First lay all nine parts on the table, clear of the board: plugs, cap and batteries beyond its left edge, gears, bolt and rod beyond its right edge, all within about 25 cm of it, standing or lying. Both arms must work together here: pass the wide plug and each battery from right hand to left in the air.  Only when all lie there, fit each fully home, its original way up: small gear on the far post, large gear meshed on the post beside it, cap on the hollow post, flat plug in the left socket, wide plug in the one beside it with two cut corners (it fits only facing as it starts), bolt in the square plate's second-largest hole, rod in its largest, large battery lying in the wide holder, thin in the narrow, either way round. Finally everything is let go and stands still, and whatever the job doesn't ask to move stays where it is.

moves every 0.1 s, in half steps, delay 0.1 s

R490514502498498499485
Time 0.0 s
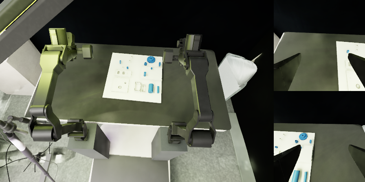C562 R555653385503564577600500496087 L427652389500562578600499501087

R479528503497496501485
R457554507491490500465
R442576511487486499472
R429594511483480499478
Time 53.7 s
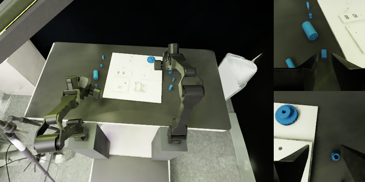C562 R549709410499585552600501501054 L435711372528564572594498466025

R404496570500476500500
R411494562500480500500
R440496543500488500500
R463498527500492500500
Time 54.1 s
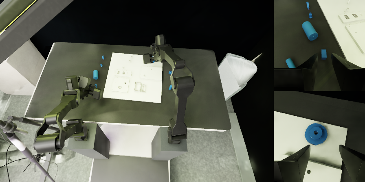C562 R531707423491585552599501515052 L435711372528564572594498466025

R484502510
R496500503
hold
hold
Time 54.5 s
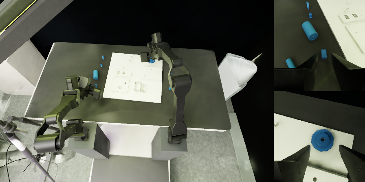C562 R528707426490585552598501518052 L435711372528564572594498466025

R497508507
R495516515
R494524522500500500495
R494528523500500500495
R495526520
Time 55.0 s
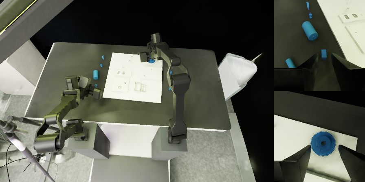C562 R528711429490585551598501518046 L435711372528564572594498466025

R498522514
R498514508
R500506504
R499502502500500500460
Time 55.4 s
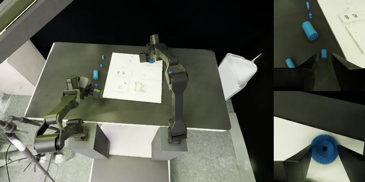C562 R527715431490585551598501518046 L435711372528564572594498466025

R500500500500500500460
R500500500500500500469
R500500500500500500475
R500500500500500500475
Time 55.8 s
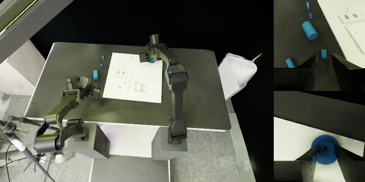C562 R527715431490585551598501518027 L435711372528564572594498466025

R500500500500500500475
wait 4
R500492500
R500484500
R516466499500502500490
R531456495500506500490
R571462489500516500490
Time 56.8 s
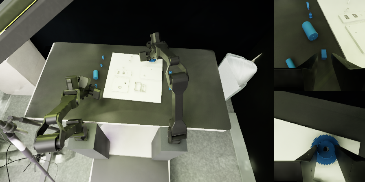C562 R529711431491585551599501517026 L435711372528564572594498466025

R600474485500522500490
R623492482499528502490
R628502480500530500490
R608522482500524500490
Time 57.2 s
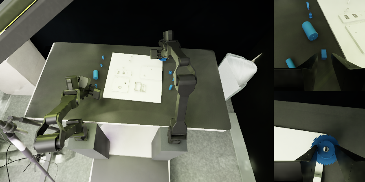C562 R549707428498585552600501502026 L435711372528564572594498466025

R588534486500518500490
R553540491500510500490
R529540494
R510528498
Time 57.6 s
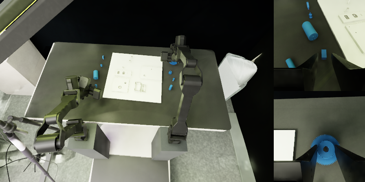C562 R564712425505585552599501490026 L435711372528564572594498466025

R504516500
R500506500
hold
hold
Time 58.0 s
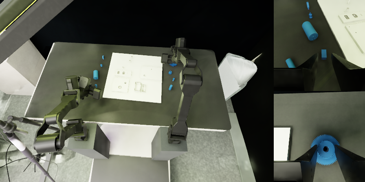C562 R565716425505585552599501490026 L435711372528564572594498466025

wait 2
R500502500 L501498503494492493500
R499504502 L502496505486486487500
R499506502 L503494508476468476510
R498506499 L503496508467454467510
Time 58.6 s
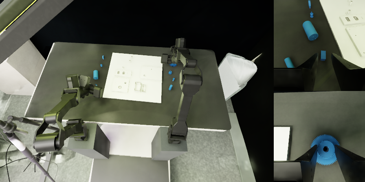C562 R565716425505585552599501490026 L435710372527566570596490473027

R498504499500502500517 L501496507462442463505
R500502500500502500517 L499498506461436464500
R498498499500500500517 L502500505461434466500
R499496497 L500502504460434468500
